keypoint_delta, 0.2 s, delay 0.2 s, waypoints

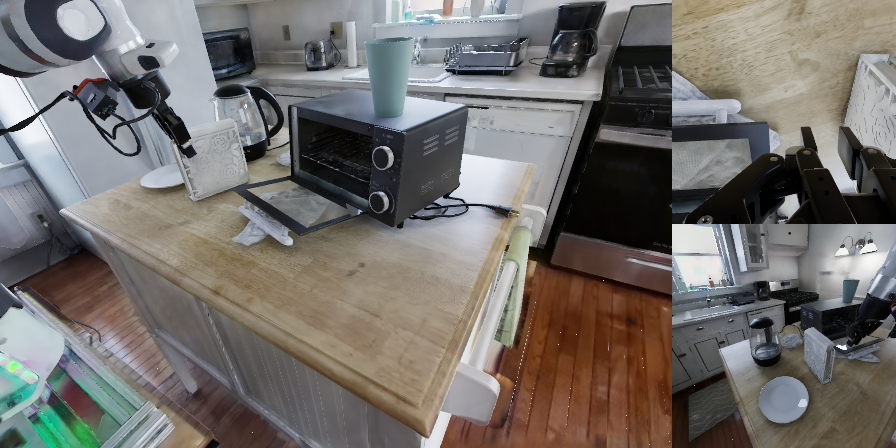R -343 229 681, 16 96 23, -66 -7 75, 23. Camera 391, -4 55 84, 100 8 0

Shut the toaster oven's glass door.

R529538479489498519502497501
